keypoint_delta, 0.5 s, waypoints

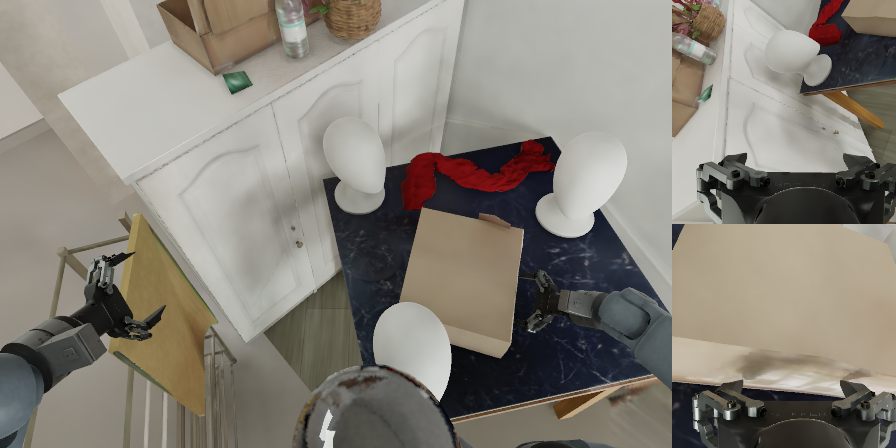R 371 1053 490, -44 75 50, 29 -41 87, 103. L -368 645 357, 18 57 80, 34 73 -60, 103. Camera 1117, -6 82 58, 100 8 0

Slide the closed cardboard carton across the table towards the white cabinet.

R472501512496498500496498500 L500500500500500500500500500
